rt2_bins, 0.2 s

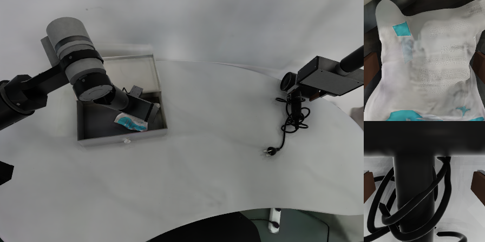R 480 -313 54, 16 -7 -98, -41 -91 0, 74. L 470 249 36, 37 -20 -91, -48 -88 0, 74. Camera 165 241 570, 43 -20 -88, -15 -98 14

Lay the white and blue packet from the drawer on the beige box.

0 128 128 127 128 128 128 0 129 128 127 128 128 128 0
